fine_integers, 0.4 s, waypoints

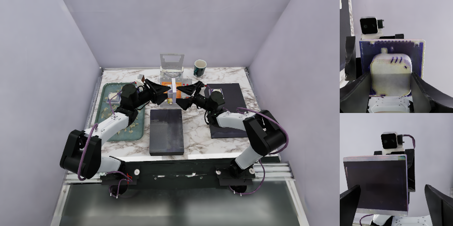R 337 -2 251, 54 83 11, -6 17 -98, 88. L 336 52 277, 59 -81 -2, 3 -1 100, 51. Camera -111 45 851, 49 -1 -87, -1 -100 0
33715,-233,25134,-13790,5182,-3500,8784,33575,5224,27688,15325,5137,4814,5133

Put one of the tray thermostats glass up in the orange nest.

33665,23,29903,-13540,4896,-3665,8752,33511,5198,27720,15299,5188,4851,3219
